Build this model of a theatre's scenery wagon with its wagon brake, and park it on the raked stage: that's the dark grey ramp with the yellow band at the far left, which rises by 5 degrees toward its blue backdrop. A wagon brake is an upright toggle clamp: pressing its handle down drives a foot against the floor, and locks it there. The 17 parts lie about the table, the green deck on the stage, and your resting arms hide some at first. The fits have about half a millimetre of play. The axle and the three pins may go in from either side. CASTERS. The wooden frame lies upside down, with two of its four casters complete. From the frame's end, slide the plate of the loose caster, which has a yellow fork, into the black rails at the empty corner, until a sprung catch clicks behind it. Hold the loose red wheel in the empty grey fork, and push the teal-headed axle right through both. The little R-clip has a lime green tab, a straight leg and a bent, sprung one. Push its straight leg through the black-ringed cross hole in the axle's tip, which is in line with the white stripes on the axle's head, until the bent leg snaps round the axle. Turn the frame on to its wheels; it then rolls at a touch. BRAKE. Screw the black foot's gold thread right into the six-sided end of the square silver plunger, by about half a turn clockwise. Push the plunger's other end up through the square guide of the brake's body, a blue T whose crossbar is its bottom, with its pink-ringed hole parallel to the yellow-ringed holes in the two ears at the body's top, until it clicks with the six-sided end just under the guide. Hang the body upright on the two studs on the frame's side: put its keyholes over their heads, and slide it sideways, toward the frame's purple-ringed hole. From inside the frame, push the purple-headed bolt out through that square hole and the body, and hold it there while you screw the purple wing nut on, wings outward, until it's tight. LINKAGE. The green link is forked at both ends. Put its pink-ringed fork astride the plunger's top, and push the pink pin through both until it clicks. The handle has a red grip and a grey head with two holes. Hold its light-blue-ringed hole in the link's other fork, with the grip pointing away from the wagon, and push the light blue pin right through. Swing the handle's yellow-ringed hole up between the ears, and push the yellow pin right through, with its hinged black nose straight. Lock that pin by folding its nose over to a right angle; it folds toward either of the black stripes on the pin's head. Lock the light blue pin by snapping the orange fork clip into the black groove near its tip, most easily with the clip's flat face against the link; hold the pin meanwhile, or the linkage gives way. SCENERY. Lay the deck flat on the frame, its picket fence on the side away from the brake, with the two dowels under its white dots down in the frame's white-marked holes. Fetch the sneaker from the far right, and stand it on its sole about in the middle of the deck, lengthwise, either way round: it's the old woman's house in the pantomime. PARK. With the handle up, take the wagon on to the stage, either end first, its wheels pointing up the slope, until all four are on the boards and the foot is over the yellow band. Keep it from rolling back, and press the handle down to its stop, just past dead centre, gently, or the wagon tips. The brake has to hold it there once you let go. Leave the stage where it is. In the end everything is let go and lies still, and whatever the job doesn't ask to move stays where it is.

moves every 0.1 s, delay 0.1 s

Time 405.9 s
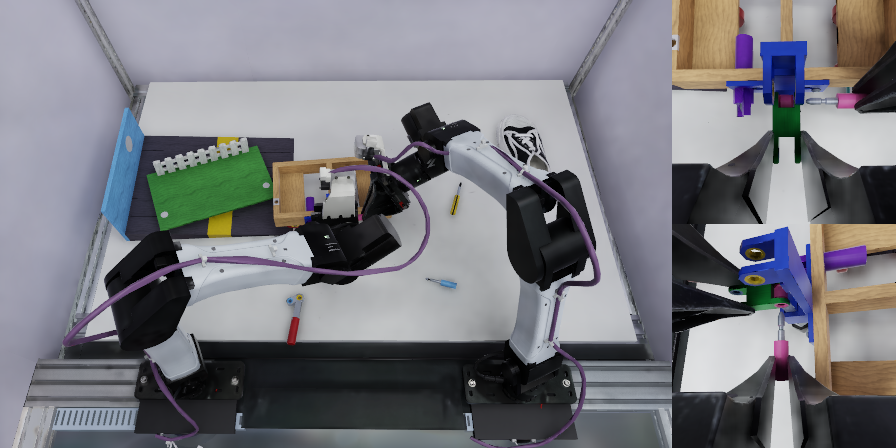C561 R515708369416548476491530595011 L501706361491555583600501509022

hold
R498500500500500501490
R496501500
R495500500
R495501499
R495501498
R495501498
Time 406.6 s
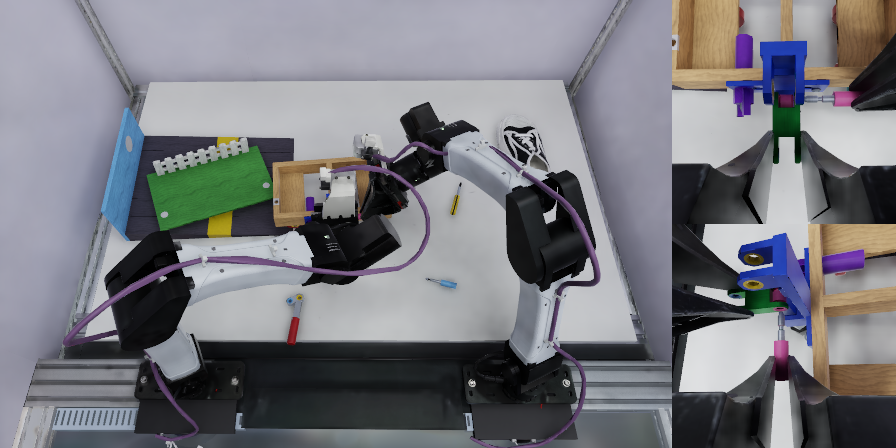C561 R514708369415548477491530595011 L501706361491555583600501509022

R495501498
R495501499
R495501499
R496501499
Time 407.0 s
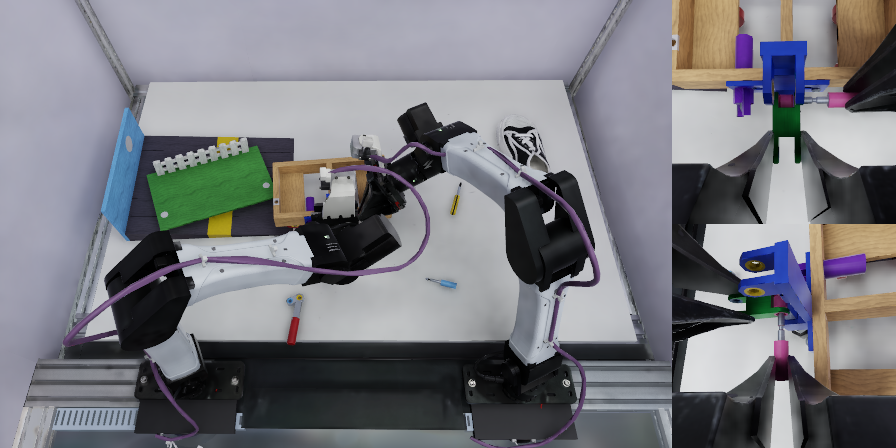C561 R513708369415548476491530595011 L501706361491555583600501509022

R496502499
R495502499
R496502499
R497502499
